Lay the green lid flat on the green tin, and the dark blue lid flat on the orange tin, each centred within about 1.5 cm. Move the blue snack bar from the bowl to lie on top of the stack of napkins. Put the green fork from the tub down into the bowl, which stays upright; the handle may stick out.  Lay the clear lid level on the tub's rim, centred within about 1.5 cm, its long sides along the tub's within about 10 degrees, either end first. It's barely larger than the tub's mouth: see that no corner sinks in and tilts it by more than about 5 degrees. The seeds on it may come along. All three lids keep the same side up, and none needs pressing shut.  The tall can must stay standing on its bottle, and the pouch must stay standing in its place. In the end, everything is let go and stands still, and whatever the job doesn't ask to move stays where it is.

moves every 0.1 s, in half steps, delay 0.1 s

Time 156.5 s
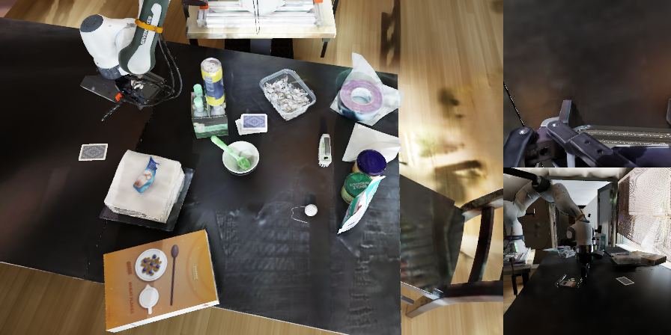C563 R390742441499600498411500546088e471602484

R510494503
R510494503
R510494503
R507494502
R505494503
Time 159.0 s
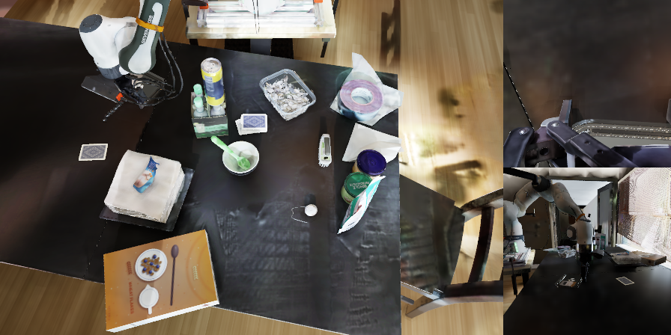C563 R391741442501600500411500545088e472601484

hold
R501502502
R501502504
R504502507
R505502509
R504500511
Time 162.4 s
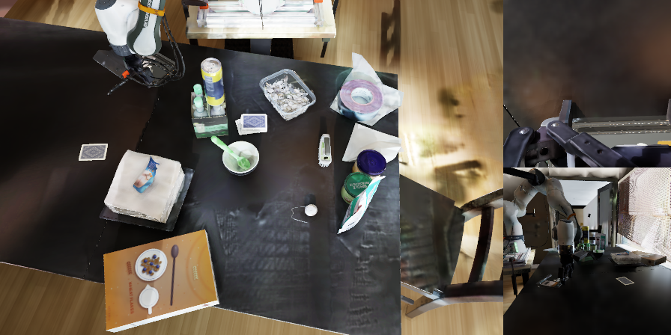C563 R395742470500600503420498560088e471592489

R500498525494504500500
R500498525494506500500
R502498525494506500500
R502498525493506498500
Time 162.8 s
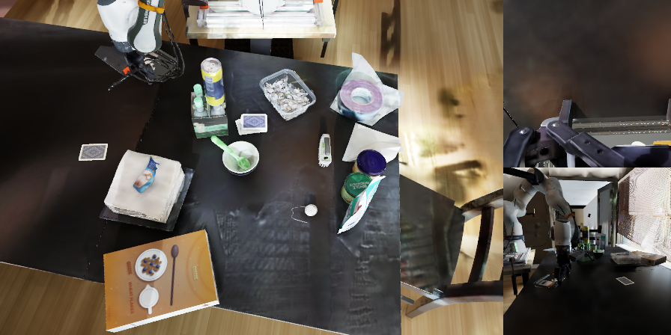C563 R396742474499600503422498562088e471590490

R502498525493504498500
R502498525493504498500
R501498523494504500500
R501498521494506500500
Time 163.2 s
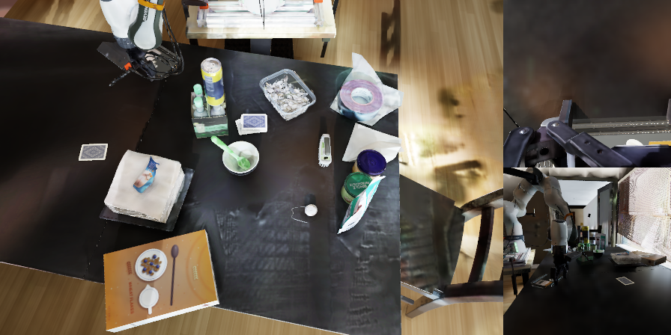C563 R397742478500600503423498564088e471589491

R503498520494506500500
R503498520493506498500
R503498522493504498500
R501498523493504498500
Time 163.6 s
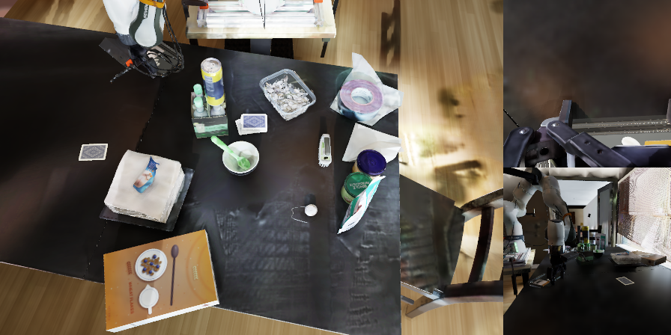C563 R398742482500600503425498567088e471588492

R501498521494506500500
R503498520492506501500
R504498518492506501500
R504498518492504501500
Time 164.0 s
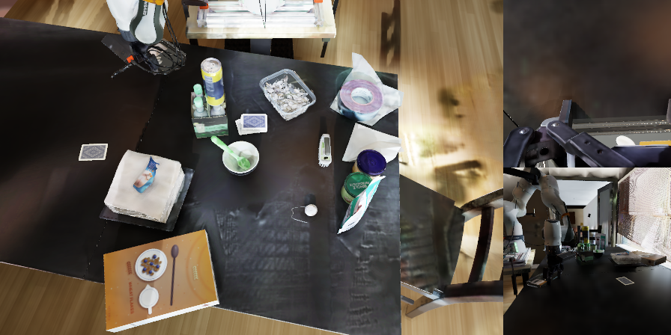C563 R399742487500600503427498569088e470587494

R503498520494504500500
R502498518494504500500
R501498516493504498500
R501498515494504500500
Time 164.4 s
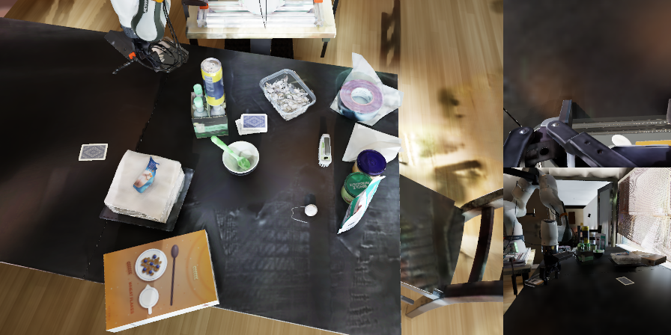C563 R401742491500600503429498570088e470586495

R501498515494504500500
R498498507492504501500
R496498499492502501500
R489492493492502501500
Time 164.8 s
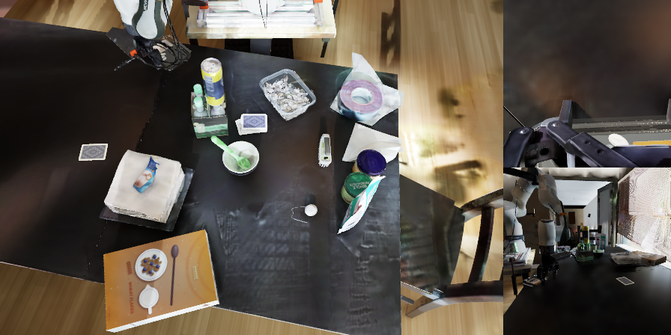C563 R402742493500600503430498572088e469585496

R485484488494500500500
R484470484494500500500
R485458486494500500500
R486464490
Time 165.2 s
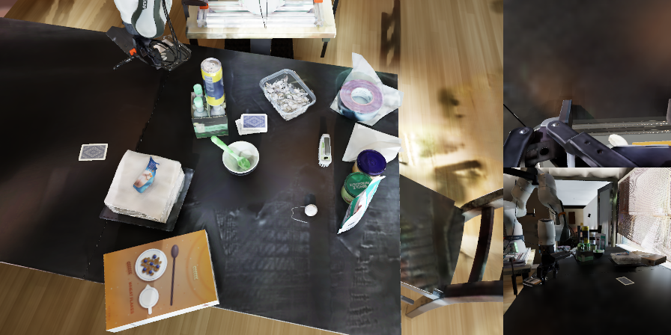C563 R401740492499600502430498572088e470584497

R493472492
R496484495
R499490496
R497494497
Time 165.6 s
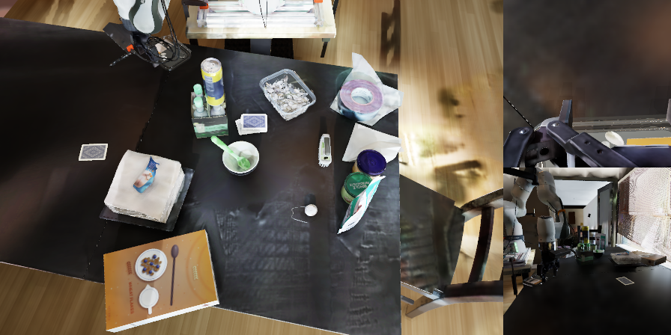C563 R400737492498600501430498572088e471582498

R497494497
R494494496
R494494494
R494496494
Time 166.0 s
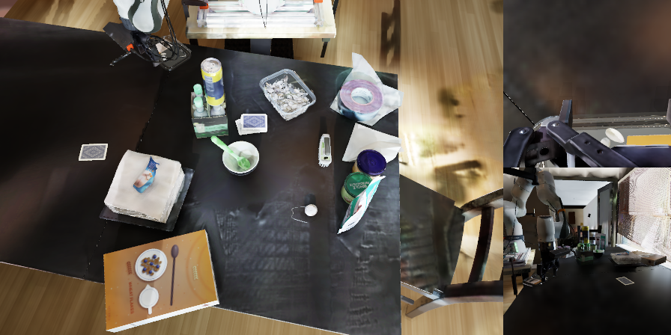C563 R401736492500600501431499572088e471581498

R494500496
R495502497
R497504499
R498504501
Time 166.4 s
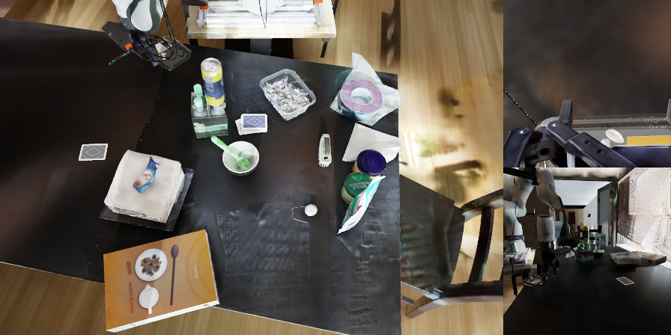C563 R400736491500600500430500572088e472581497

R498504501
R498504501
R498504501
R498504501
R498504501
R498504501
R498504501
R498504501e515514476
R498504501e533524455
Re550536437
R497504497e560544427
R497504497e564550426
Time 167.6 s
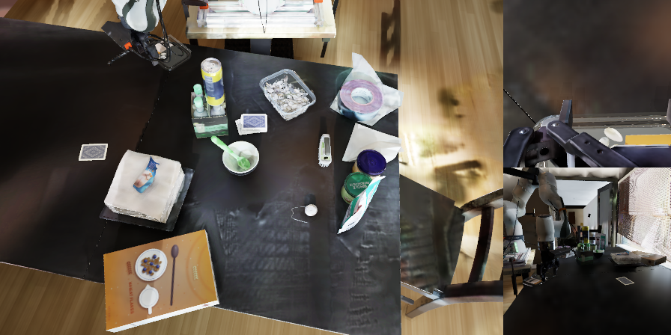C563 R400736491501600500431501572088e476585492

R496504499e564556428
R494502502e562560435
R495500504e560562440
R495498504e559564444
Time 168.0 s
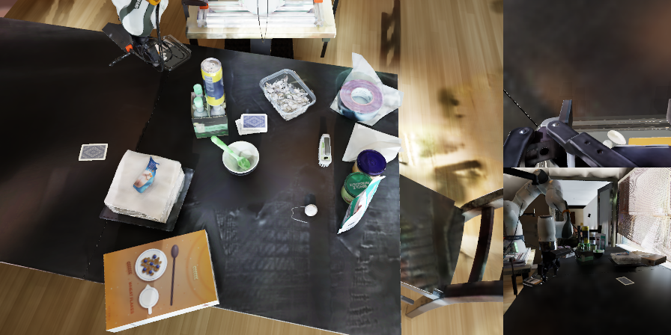C563 R400736491500600501430500572088e485592482

R496498501e559566449
Re560568452
Re561572456
Re561576461
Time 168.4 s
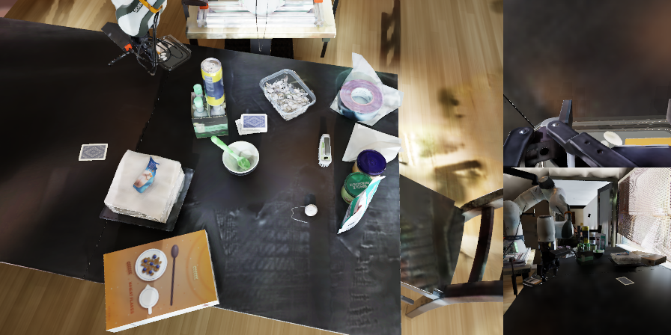C563 R400736491500600500430500572088e494602475

Re559582463
Re557584468
Re554588473
Re550590479
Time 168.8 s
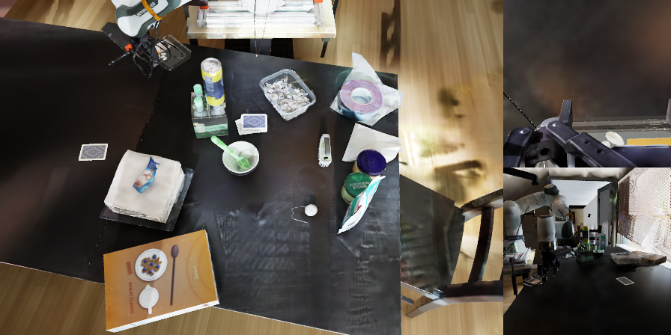C563 R400736491500600500430500572088e502614470

Re547592482
Re542588488
hold
hold
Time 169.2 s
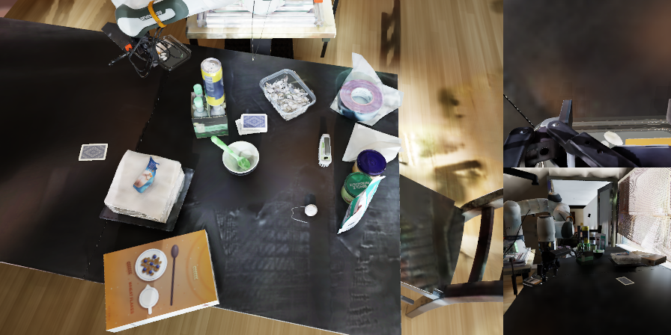C563 R400736492500600501430499571088e508625467

R503498497
R504496494
R504494492495504497500
R504494492
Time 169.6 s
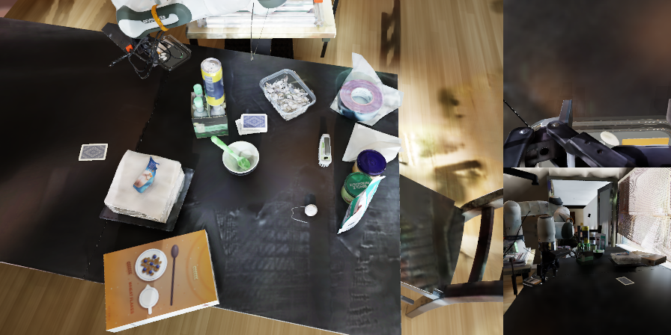C563 R399737492499600502429498571088e509629467

R505496496
R505500496
R506500498
R504500499
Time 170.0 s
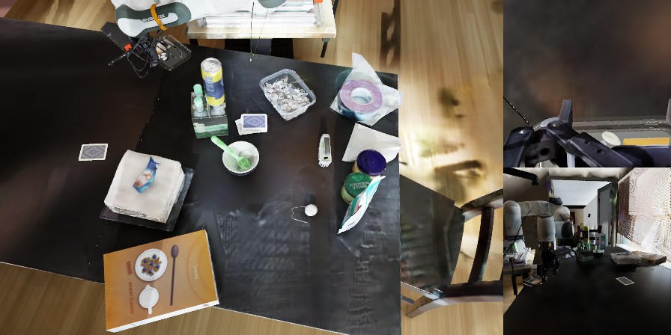C563 R399736492500600501430499572088e509629467

R504500499
R504500499
R504500499
hold
hold
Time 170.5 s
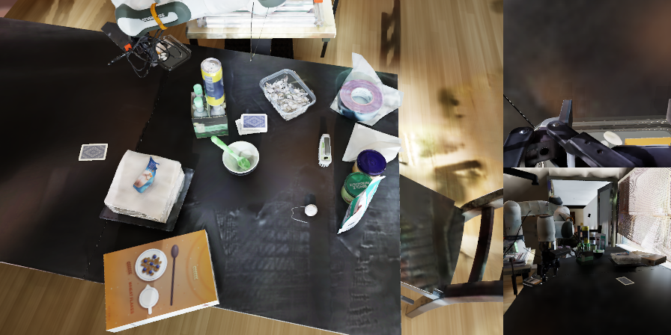C563 R400736491500600500431500572088e509628467

hold
hold
hold
hold
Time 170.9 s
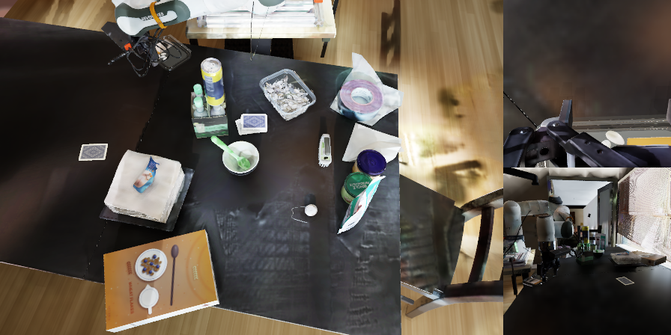C563 R400736491501600499431501573088e509627467

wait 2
R496484512499496498500
R493470522496494495500
R492464532490492489500
R494460538485490482500e432450510
R499466540481490475490e410448516
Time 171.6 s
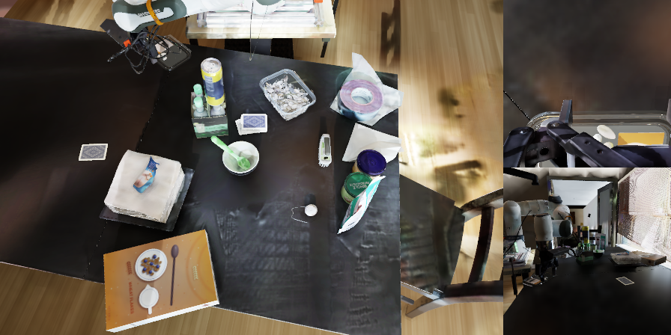C563 R399734495503600497429504570088e504625468

R501470540479488469490
R501476535476486468487
R498480532476486468495
R498484532478486467491
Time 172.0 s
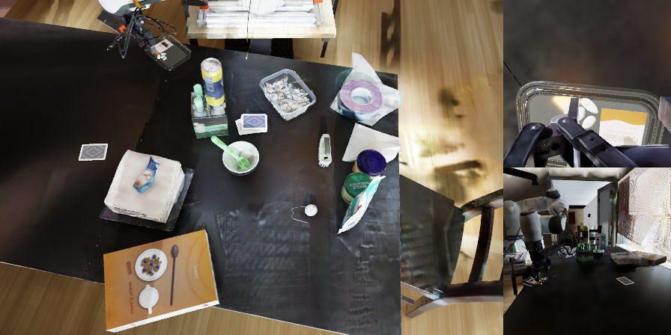C563 R399731502517598487427522565072e491620471

R499486534480484467495
R501490535480484467490
R502494537482484466494
R505496539481484464490
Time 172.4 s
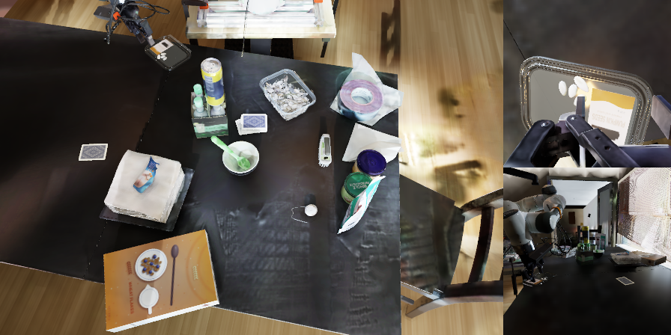C563 R398729509532592478427539557061e476618477

R506498538481484464494
R506500538481484464490
R509500539483484463494
R510502541485484461491
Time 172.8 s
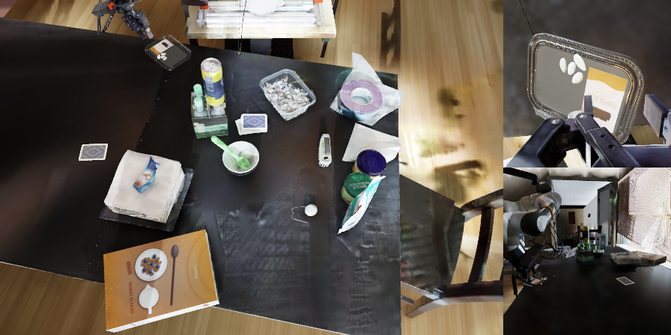C563 R398727515546584470430554546049e462618485

R512504542485484461495
R513506544485484461480
R516512547486482458485
R519518549488482458486
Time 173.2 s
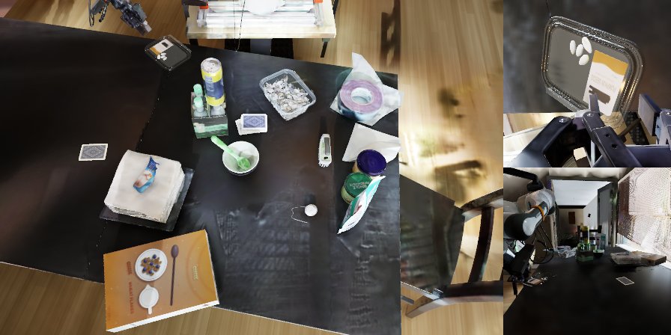C563 R397724520558573464436568535033e450620496

R523526549490480457500
R526536546490480459500
R530542545493480460500
R534548537499484465500e458572569
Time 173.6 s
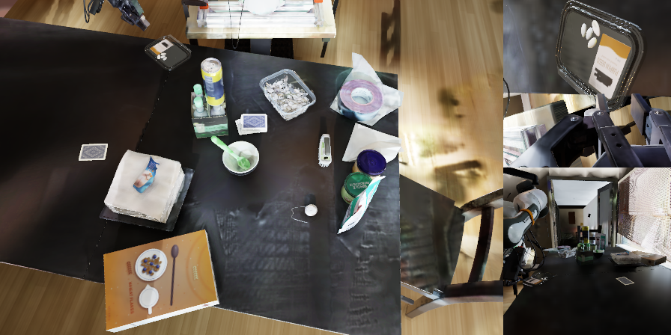C563 R396724526569562461443579523029e441624508

R536550532502486470500e470562555
R537548523504488473500
R535538516505492477500
R536538513507492478500
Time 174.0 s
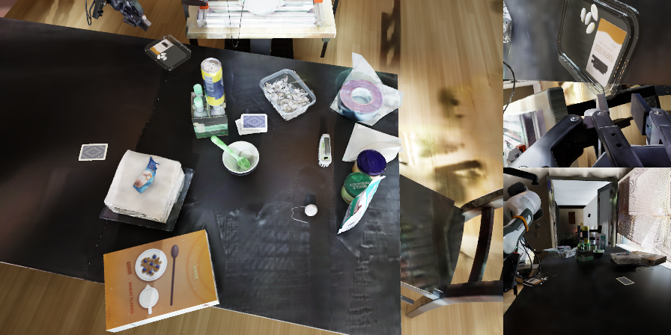C563 R396728529573557462446582519029e437628515

R540540512507494478500
R542542513507494478500e492542520
R543544515507494477500e491542524
R541542514507494478500
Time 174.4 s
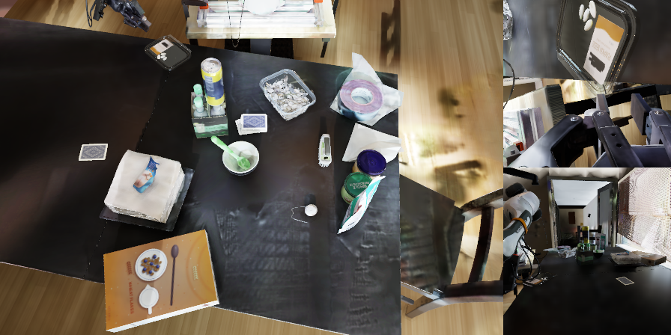C563 R397729530575555463448583517029e436629517

R533536510509496482500
R532534508511498484500
R534532507511498484500
R536532507511498484500
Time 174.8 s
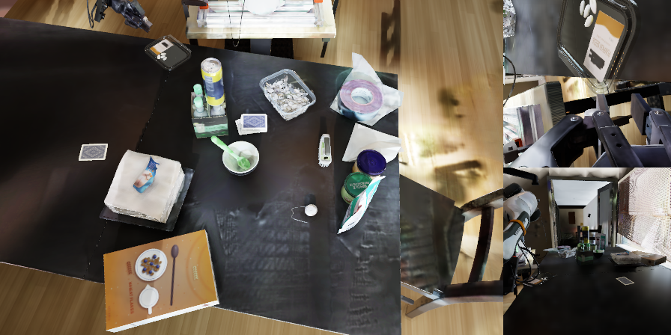C563 R396730531576554463448584516029e435630519

R536532507511498484500
R532530506510498486500
R523524505507498489500
R514510504504498492500
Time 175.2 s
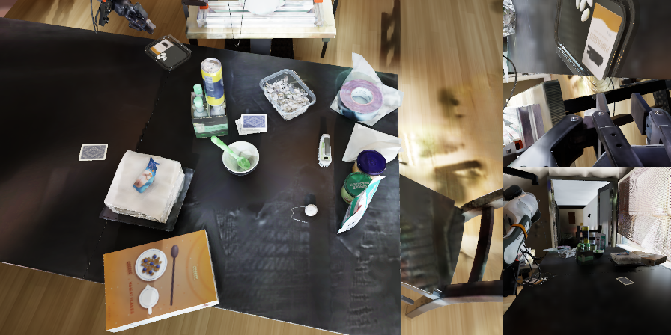C563 R400734531579551465453586519029e435632519

R504498501
R498492501
R496490499
R496490501
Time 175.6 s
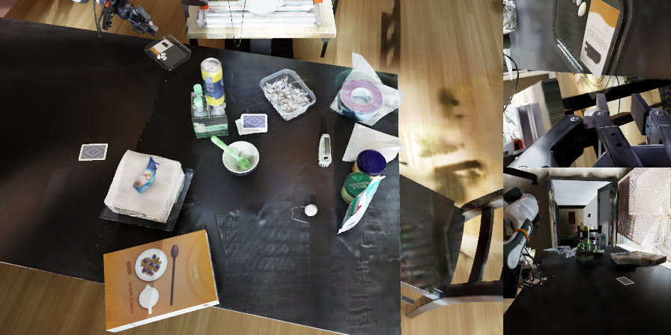C563 R401735531580550467454587520029e435634519

R497494503
R498496501
hold
hold
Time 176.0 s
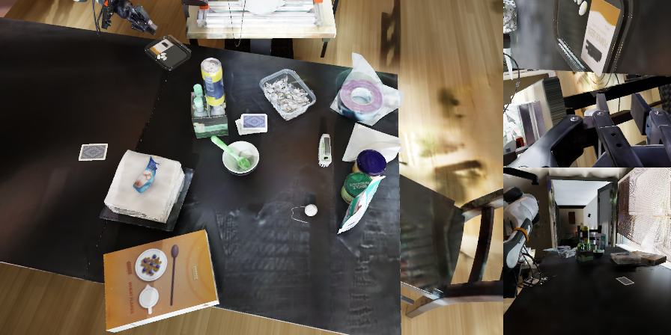C563 R401734532580550467454587520029e435634519

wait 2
R509504495
R516512492
R524518490
R530526488498504501500
R535528486e509484478
R535532486e509482476
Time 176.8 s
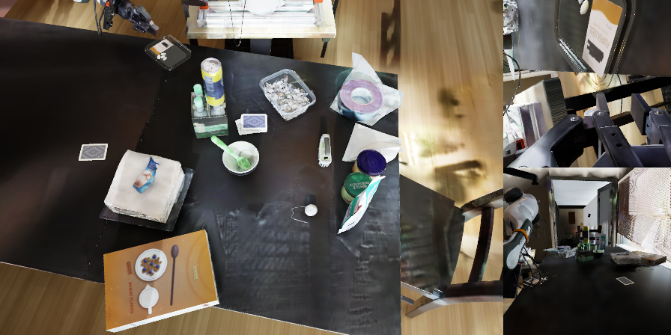C563 R403735531581548466456588520029e435635518

R533528485
R533518487
R526510489
R524506490502500506500
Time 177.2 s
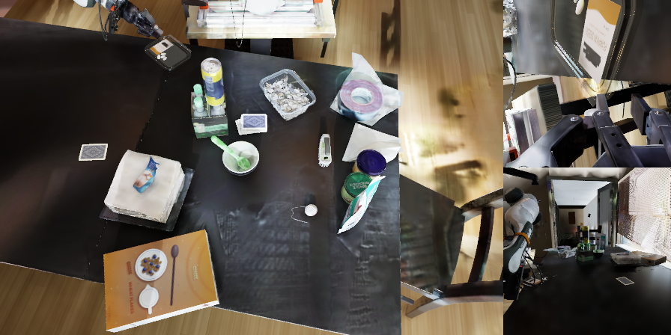C563 R407738530580548464457588520029e436634517

R524506490502500506500
R525506492
R525506492
R527508491e510468480
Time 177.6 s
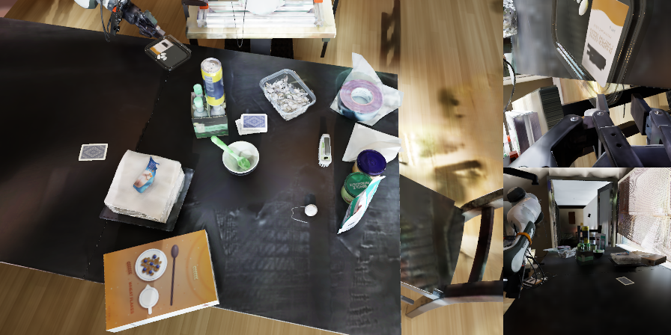C563 R409738528580548465457588521029e437633515

R525508492e509468482
R521506493
R516504497
R513504500
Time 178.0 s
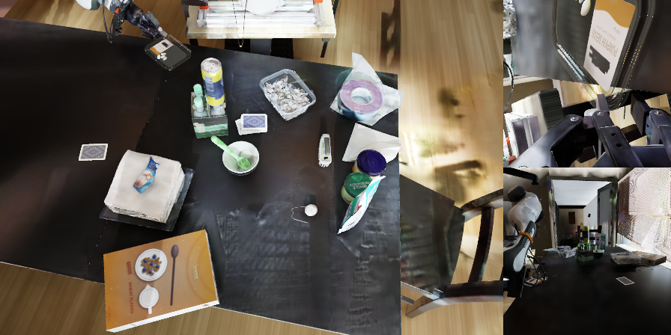C563 R410739527580548464457588521029e437631514

R511504501
R511502501
R508500499
R504500499
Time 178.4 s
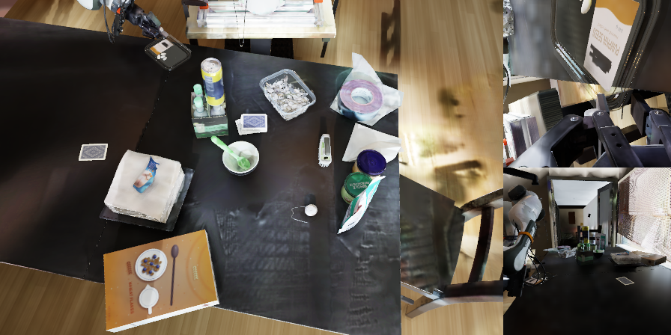C563 R412739527579550465455587521029e438630513

hold
hold
hold
hold
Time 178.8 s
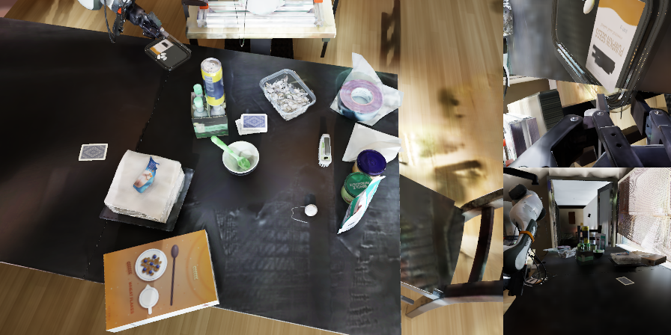C563 R412739527579550465454587521029e438629512

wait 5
R499502503500500500472
R499500503500500500472
R499500503500500500476
R499500503500500500486
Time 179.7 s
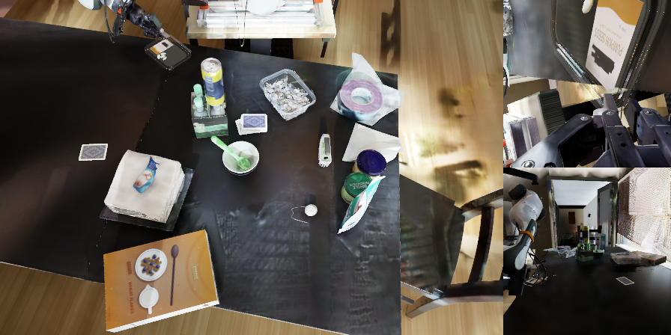C563 R412739527579550465455587521013e438629512

R496504501500500500488
R498506501500500500488
R498508501500500500489
R498508501
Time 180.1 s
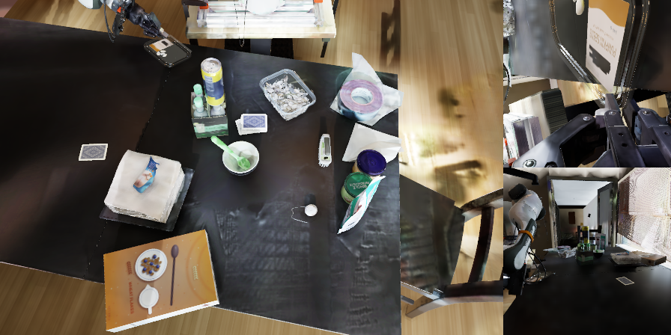C563 R412738527579550464455587520012e438628512

R498508501
R498508501
R498508501
R498508501
R498508501
R498508501
R498508501
R498508501
R498508501
R498502501498498494490
R498498501493498485490
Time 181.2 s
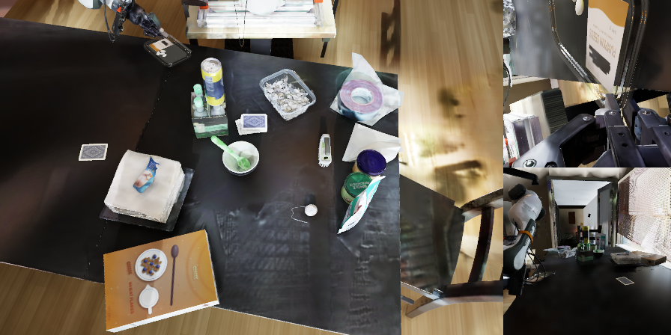C563 R412738527580549464456587520012e437630514

R499492498491498480490
R501486497491500473490
R504472494490500470490
R507460489491500467491
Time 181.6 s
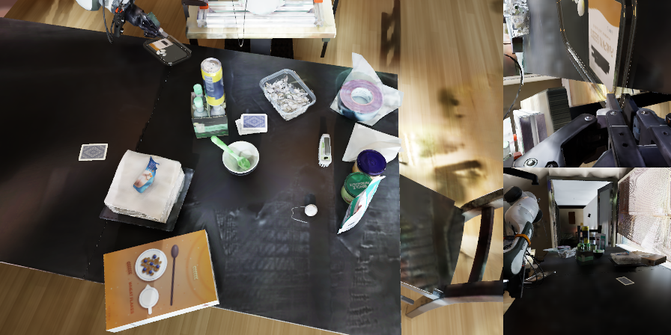C563 R412738527583539461464592514009e435634519

R508444480490498465492
R511432475490498465493e486516547
R511422471492496469494e489496531
R513412468495496472500
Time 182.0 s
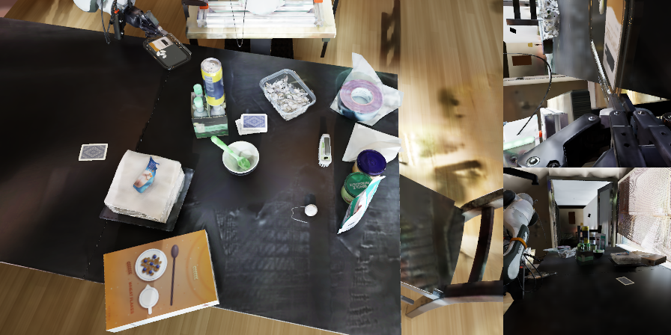C563 R414732524588524459477597508004e433637525

R513408468496498476500
R514400468497498478500
R511416475499500484500
R509434482500500487497
